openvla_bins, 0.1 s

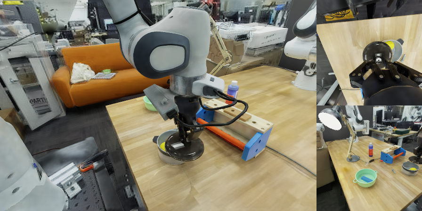R 82 104 489, 5 86 50, -36 -45 82, 31. Camera 457, -5 -87 -49

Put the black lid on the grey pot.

123 126 138 128 121 124 0
